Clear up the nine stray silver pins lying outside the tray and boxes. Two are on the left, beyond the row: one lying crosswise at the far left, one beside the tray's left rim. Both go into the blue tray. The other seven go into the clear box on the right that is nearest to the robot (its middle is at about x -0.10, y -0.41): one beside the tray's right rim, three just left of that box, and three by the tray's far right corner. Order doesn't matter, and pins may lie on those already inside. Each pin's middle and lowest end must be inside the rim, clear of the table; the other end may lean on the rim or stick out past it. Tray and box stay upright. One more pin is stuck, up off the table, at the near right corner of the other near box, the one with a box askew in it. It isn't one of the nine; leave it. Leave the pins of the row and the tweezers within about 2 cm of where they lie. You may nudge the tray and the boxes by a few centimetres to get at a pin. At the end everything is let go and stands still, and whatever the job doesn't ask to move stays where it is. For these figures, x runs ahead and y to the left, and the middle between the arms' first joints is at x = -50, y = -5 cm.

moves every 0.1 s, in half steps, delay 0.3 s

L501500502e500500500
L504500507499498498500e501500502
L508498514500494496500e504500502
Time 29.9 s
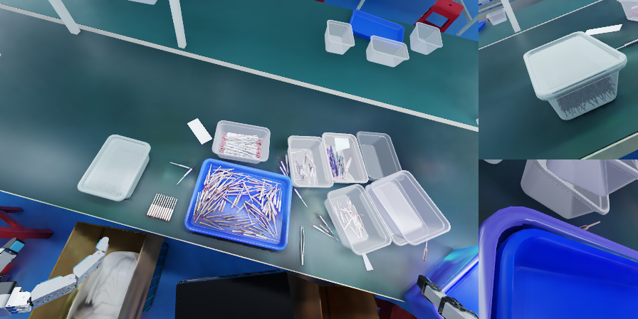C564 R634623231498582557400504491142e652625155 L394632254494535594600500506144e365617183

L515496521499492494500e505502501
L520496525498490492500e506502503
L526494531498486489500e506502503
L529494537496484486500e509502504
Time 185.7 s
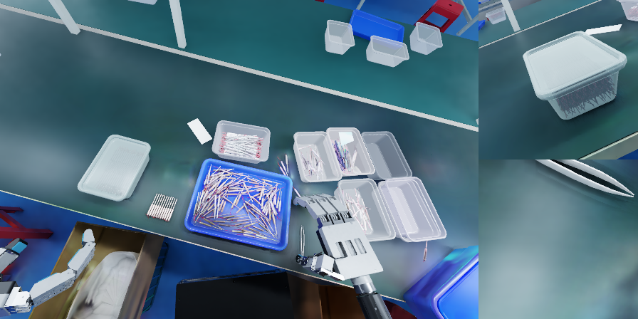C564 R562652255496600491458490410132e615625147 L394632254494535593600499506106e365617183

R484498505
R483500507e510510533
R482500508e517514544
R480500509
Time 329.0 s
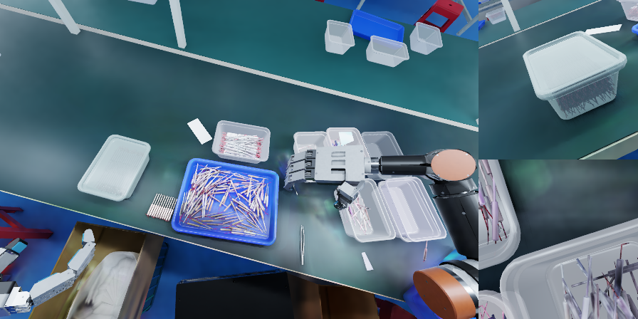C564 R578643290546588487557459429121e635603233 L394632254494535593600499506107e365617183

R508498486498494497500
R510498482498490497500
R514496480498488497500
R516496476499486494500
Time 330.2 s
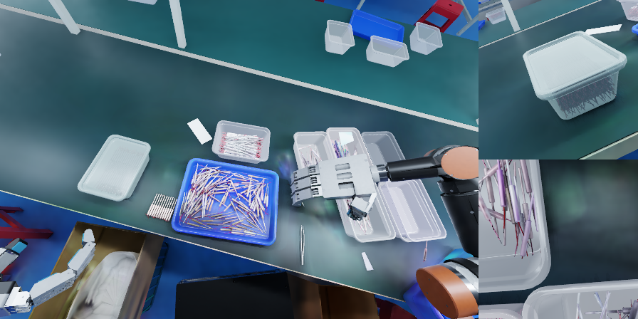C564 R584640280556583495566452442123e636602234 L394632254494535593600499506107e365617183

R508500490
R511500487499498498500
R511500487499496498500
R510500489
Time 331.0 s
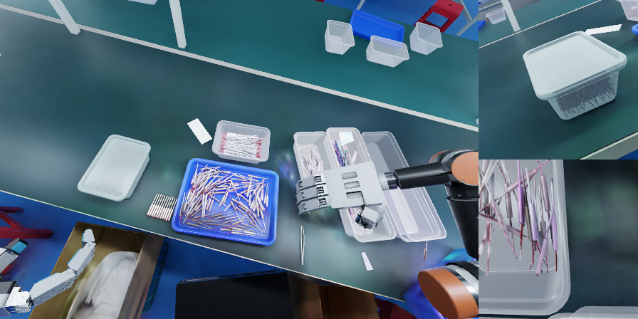C564 R589640275557582498568451445123e639604232 L394632254494535593600499506107e365617183

R508500493500498500500
R506500494
R503500494
R504500495
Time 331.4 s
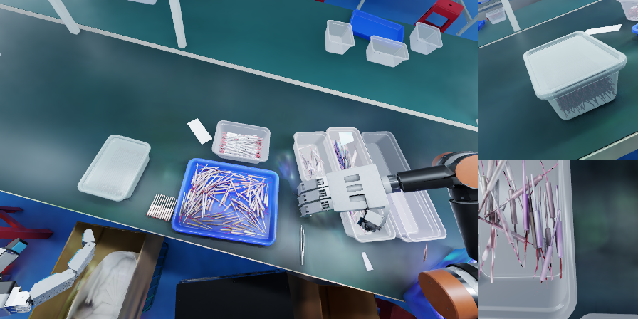C564 R590640273557582499569451446123e640605231 L394632254494535593600499506107e365617183

R504502495
R504502495
R504500495
R504500495499498498500
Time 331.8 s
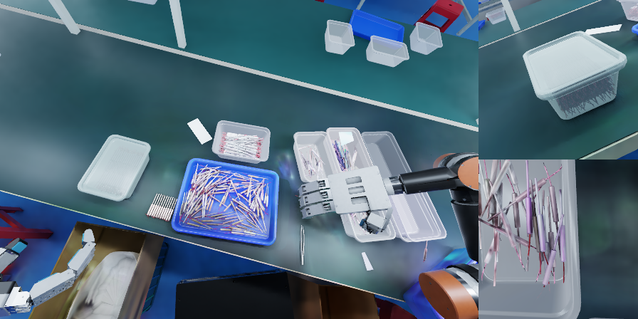C564 R591640272557582499569451446123e641605231 L394632254494535593600499506107e365617183

R502500496
R502500496
R504500495
R502500496
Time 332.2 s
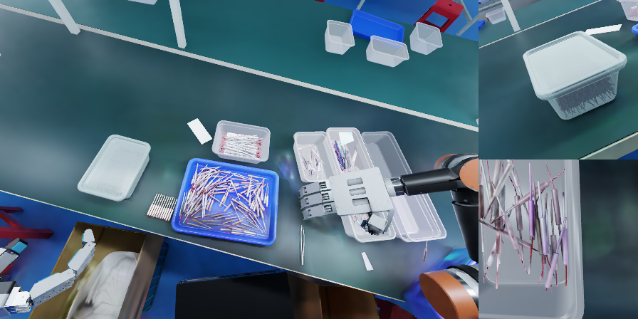C564 R591640272557582499569451447123e641606231 L394632254494535593600499506107e365617183

R502500496
R504500495
R504500495
R502500496
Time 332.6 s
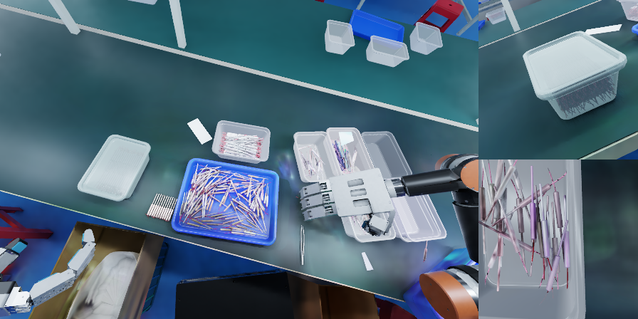C564 R592640271558582499569451447123e641606230 L394632254494535593600499506107e365617183

hold
hold
hold
hold
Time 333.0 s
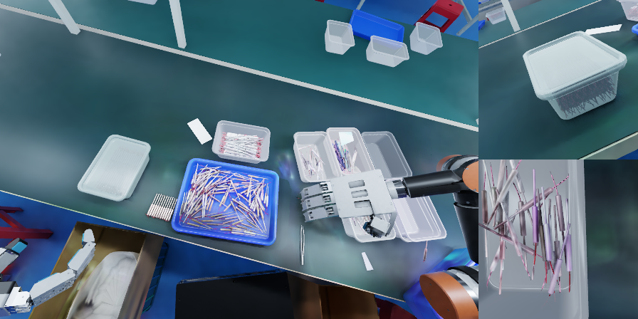C564 R592640270558582499569451447123e641606230 L394632254494535593600499506107e365617183

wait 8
R494496501504498502500e493502500
R477484509512490509500e477510497
R455470515524484516500e455516494
R443460518531482521500e437522488
R441458519533484525500e424524482
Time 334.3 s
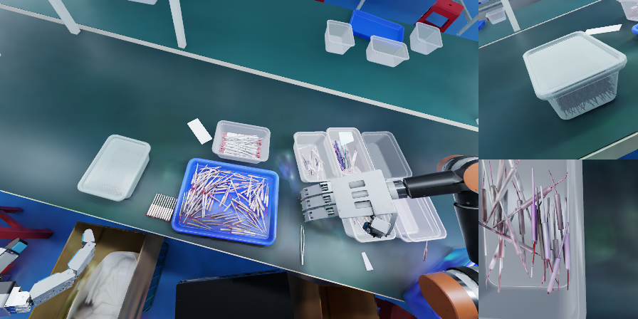C564 R589638272554584508574458447123e636608229 L394632254494535593600499506107e365617183

R444462515531488526500e417524477
R451470511527492526500e419520473
R461480505519496524500e426514474
R471490498512500516500e442510476
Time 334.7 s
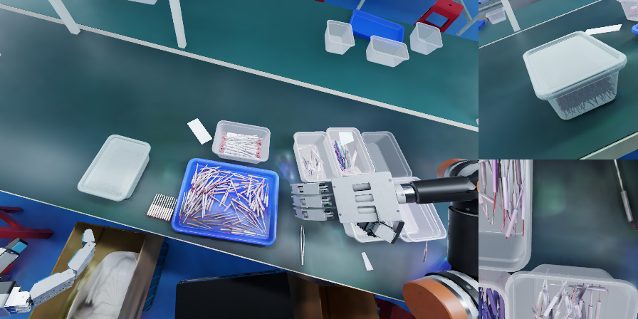C564 R578630276537586534584484449123e623612225 L394632254494535593600499506107e365617183

R482496497506500510500e465504484
R495498499e485500495
hold
hold
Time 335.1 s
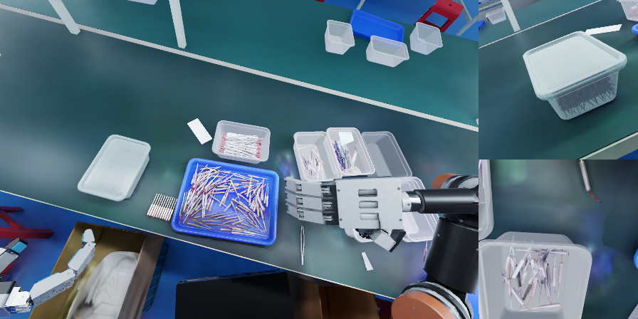C564 R573628276528587542586497449123e613614222 L394632254494535593600499506107e365617183

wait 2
R498500501e499500498
R495502503501504502500e499504494
R490504506502506503500e500510488
R485506506503508505500e501512483
R480506509504510507500e503516477
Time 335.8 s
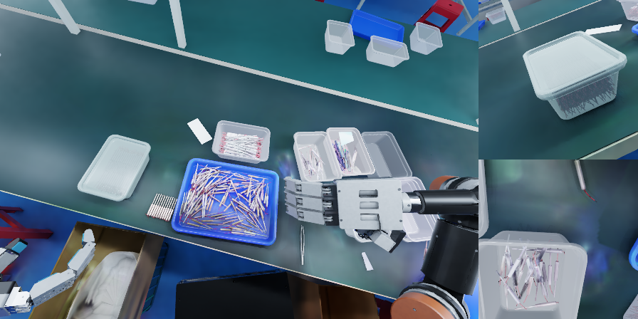C564 R572628277527587542585499447123e612615220 L394632254494535593600499506107e365617183

R476508510506510510500e504520472
R476508510507512512500e503522466
R473508509507516512500e504524463
R470506508505518513500e505524457
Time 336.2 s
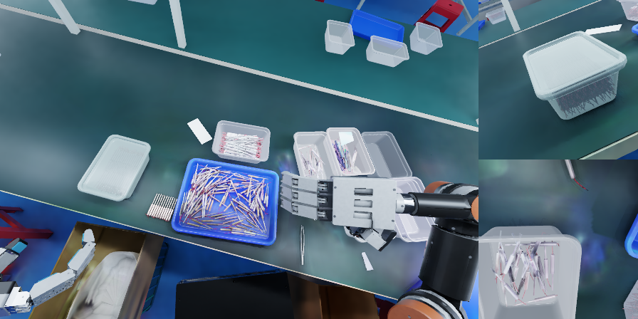C564 R567629279524587543580507441123e612619215 L394632254494535593600499506107e365617183

R469504507505518516500e506524455
R469502507506518518500e505524450
R472502503506520518500e505524446
R471500498504522519500e505522441
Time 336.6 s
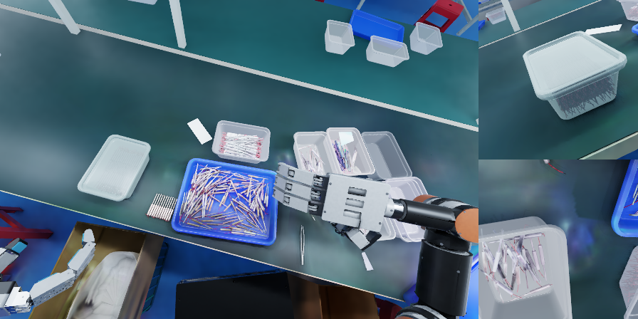C564 R562629281521587544572517432124e613623207 L394632254494535593600499506107e365617183

R474498495502522522500e505520439
R477498493500522523500e504518437
R482498490499524522500e505514434
R485498486497526523500e504512432
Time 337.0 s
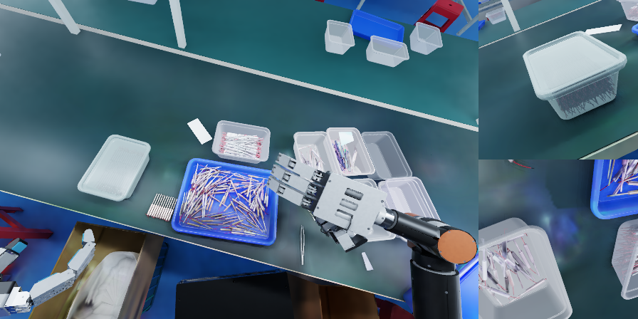C564 R555628282514589544553531421124e614628193 L394632254494535593600499506107e365617183

R489502481493526523500e503508431
R494504478490526522500e504504432
R500506477490526522500e504502432
R504510475487528522500e504498432
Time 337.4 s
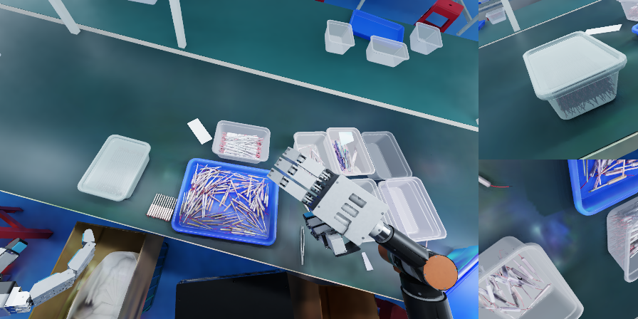C564 R553627280507591540533536413124e615630181 L394632254494535593600499506107e365617183

R509514472484528521500e503496435
R512518470483526519500e503492438
R513524467481526518500e502490441
R515526466480524517500e501488443
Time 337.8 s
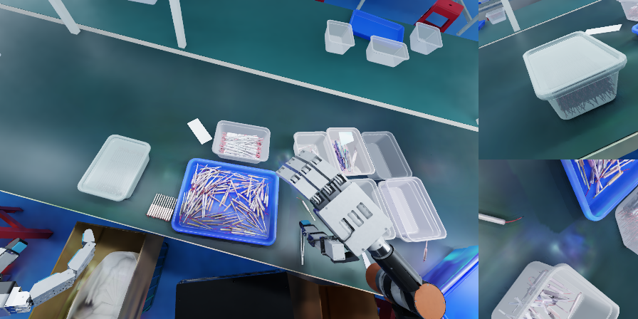C564 R554629275499595530505530405124e616630165 L394632254494535593600499506107e365617183

R515528463480524514500e502486448
R518530464479524512500e501486451
R513532460479520512500e499486454
R515530463482518508500e497486460
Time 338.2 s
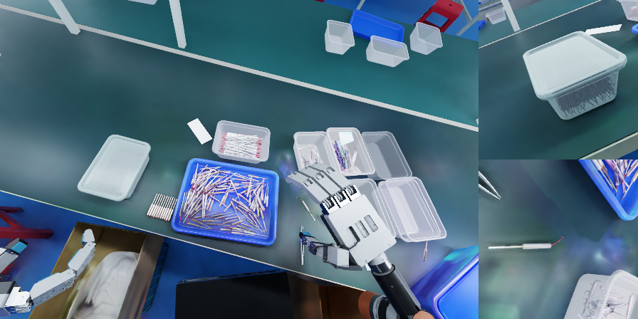C564 R558633269493598518485517403124e616628155 L394632254494535593600499506107e365617183

R513528467482516506500e498486466
R510524471485512506500e500488472
R508520474487510505500e501490478
R508516482492508502500e501494486
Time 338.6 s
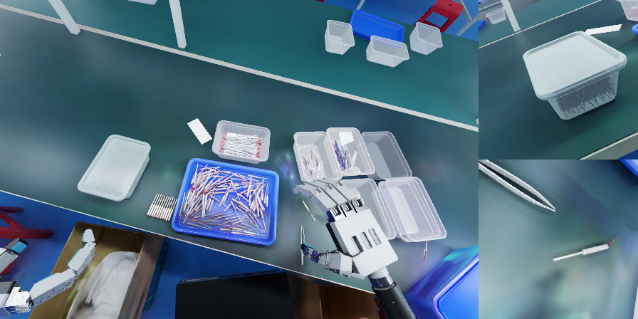C564 R561640261487599505471501404124e617625147 L394632254494535593600499506107e365617183

R500508488497504502500e501496490
R502504496e501498497
hold
hold
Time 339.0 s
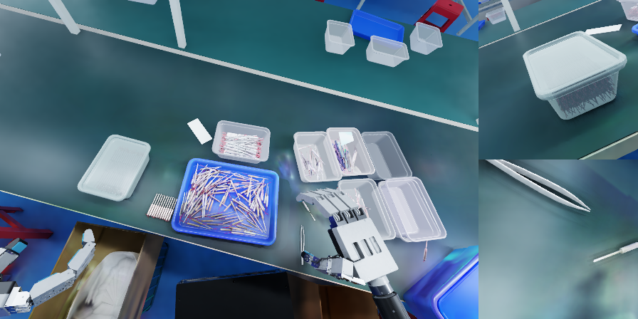C564 R563643257484599500466495406124e617624143 L394632254494535593600499506107e365617183

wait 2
R500508504495498499500
R499516510492498498500
R495514512492500502500e514516531
R497516511491498501500e534524542
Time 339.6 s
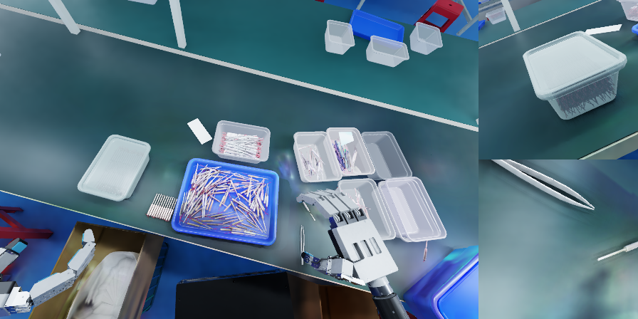C564 R563644257486599498466494406124e617624144 L394632254494535593600499506107e365617183

R497518511492496498494
R497516511492496498494
R502518503e533514529
R502518496e545510517
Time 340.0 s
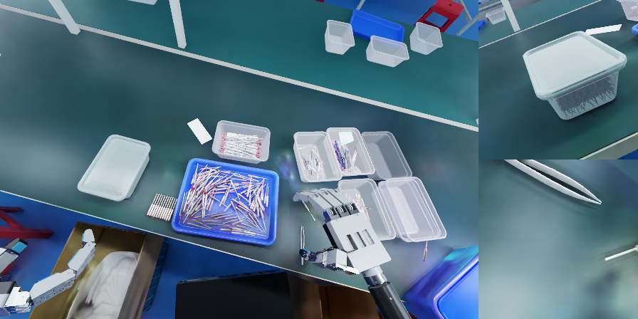C564 R562648260486599491467487406121e619626149 L394632254494535593600499506107e365617183

R508518490
R509512488
R510508485e537502504
R510508485e545504508
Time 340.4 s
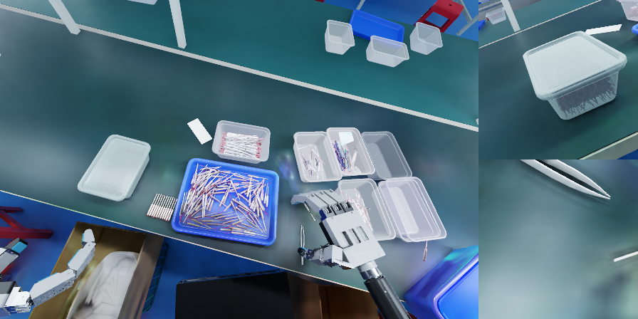C564 R563651259486598489468485406116e625628153 L394632254494535593600499506107e365617183

R511508484
R512506481499502498500
R509504472500516500500
R503504466502526499500e490488471
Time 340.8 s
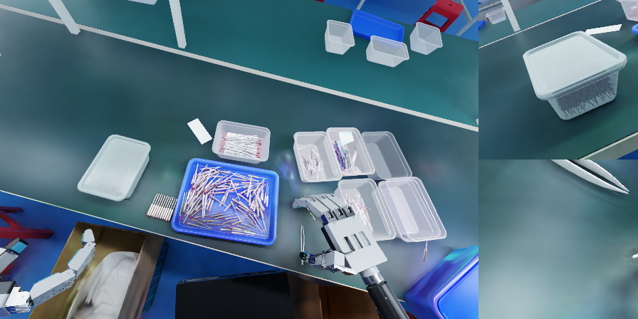C564 R565652256486598489468485406119e629627151 L394632254494535593600499506107e365617183

R500504461501528497500e489490478
R498502462501528497500
R495506461503528498500
R494508459505528497500
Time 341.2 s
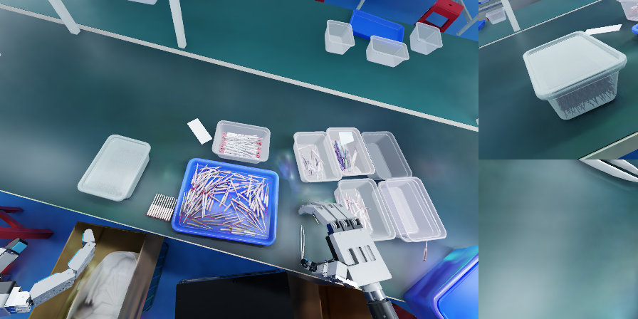C564 R566653250486599493453487413120e627626146 L394632254494535593600499506107e365617183

R491512461505528492500e466494502
R489514465507530491500e458498516
R497512460510518489500
R508512451510504489500
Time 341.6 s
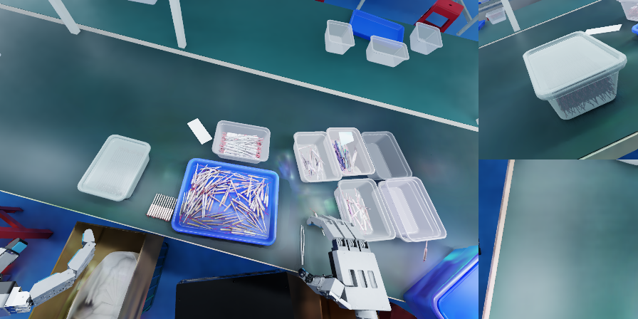C564 R566654241487599499434491425121e622623142 L394632254494535593600499506107e365617183

R509510464506500494500
R503506482e516506511
R501500495e512510521
R500494500
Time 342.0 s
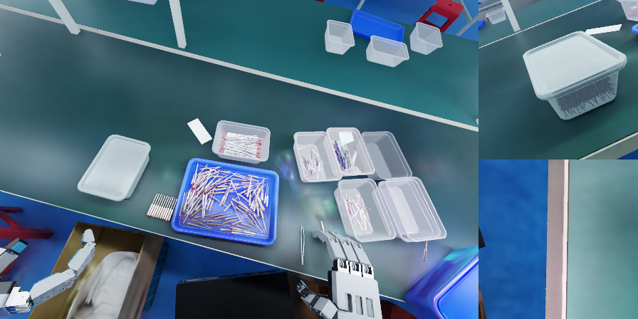C564 R566657233493600506428500430117e619623142 L394632254494535593600499506107e365617183

R497482499
R497474499
R500458507502492499500e517508513
R502446515504486500500e533512520
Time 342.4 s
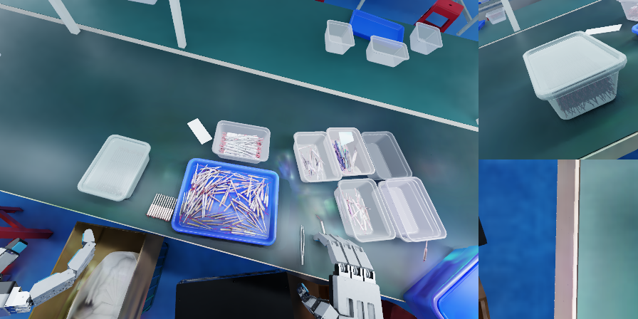C564 R566654232494600506428500430118e622624144 L394632254494535593600499506107e365617183

R506466522508482502507
R511492526508480502507
R509500515505488501500
R505500504
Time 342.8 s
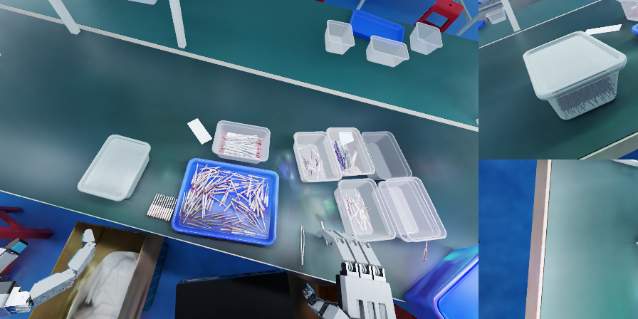C564 R567647236492599509436502423120e627625146 L394632254494535593600499506107e365617183

hold
hold
hold
R505500520491494496496
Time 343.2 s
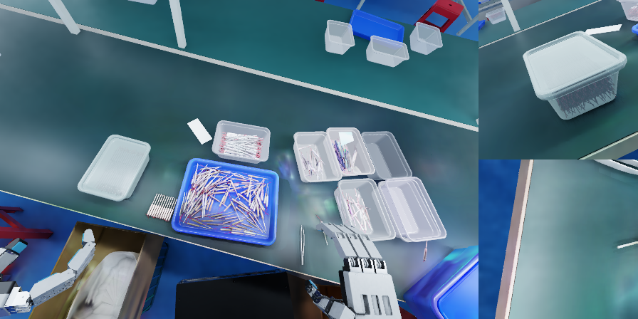C564 R568647237492599511439503421122e632626149 L394632254494535593600499506107e365617183

R507502540481490495500
R508514544483490499500
R506528541483490499500
R506526518489496497500
R502518499
R502516487e516500504
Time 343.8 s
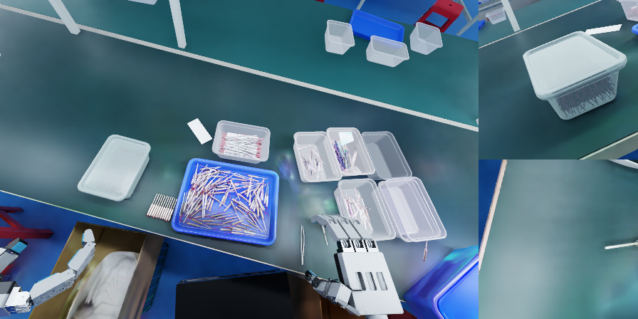C564 R569651246495600496446494416120e632627152 L394632254494535593600499506107e365617183

R502512485e519500500
R502508485
R502508485
R502508480
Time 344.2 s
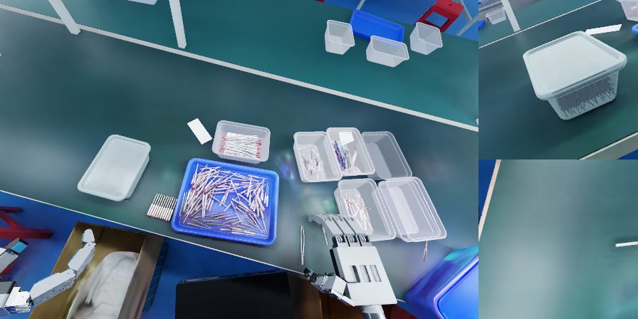C564 R569653244495600495445493416120e633627152 L394632254494535593600499506107e365617183

R503508477
R498512466507506500500
R495516456514514501500
R493514453513514499500
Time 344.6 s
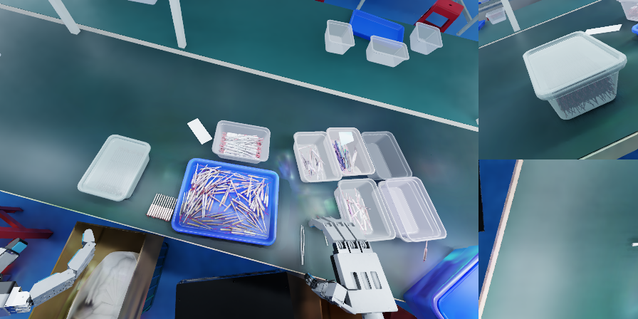C564 R570655240495600495446493416121e634627150 L394632254494535593600499506107e365617183

R493510453510514501500
R491506454508514505500
R490504455507514508500
R493502469504508507500
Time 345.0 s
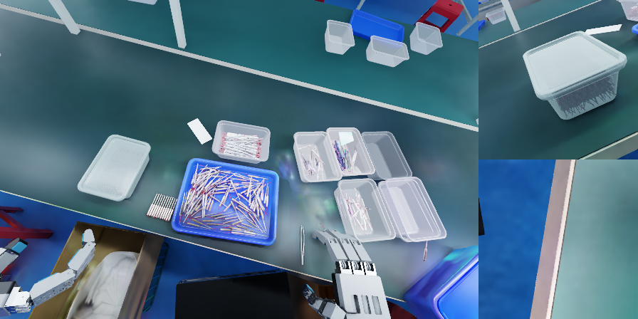C564 R568657229493600507435501424121e632625145 L394632254494535593600499506107e365617183

R497502483502504503500
R499498494
R499496498
R500484500e505504509
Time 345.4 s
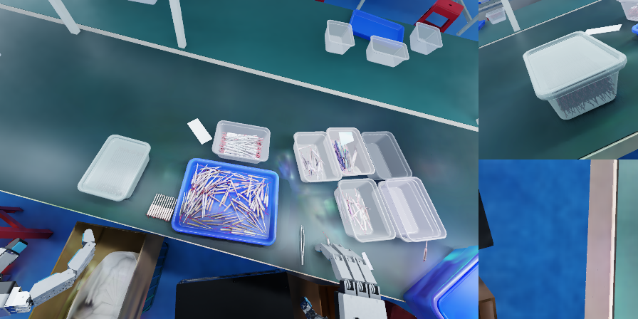C564 R567657224490599511431500428121e629624143 L394632254494535593600499506107e365617183

R500474500e504504507
R504458507502492499500
R513446513505486497500
R518466519507482496505
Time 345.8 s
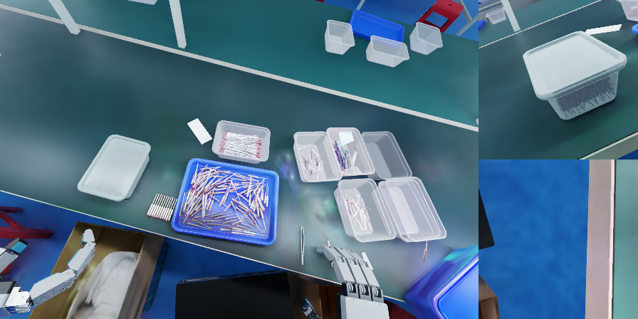C564 R567654224490599510431501428119e631624143 L394632254494535593600499506107e365617183

R520492523507480496505
R515500514505490497500
R506500503
hold
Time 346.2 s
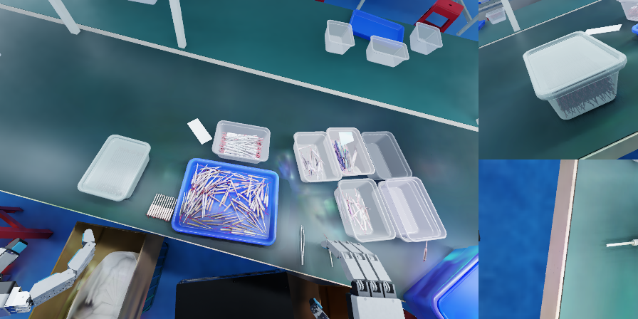C564 R570647228491599513441505419121e637624145 L394632254494535593600499506107e365617183

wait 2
R498500501e501498497
R495496503499496503500e503496489
R490490506497490506500e506490478
R490486506497488506500e506484466
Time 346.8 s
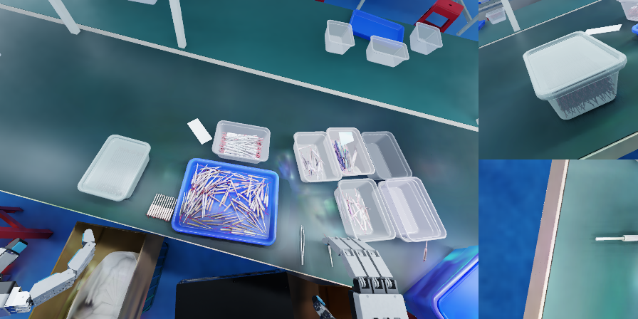C564 R571647228491599514442507419121e641624145 L394632254494535593600499506107e365617183

R491484505497488506500e506480459
R495486503497486506500e506476455
R501488502496484505500e508472451
R510494497494484501500e506470452
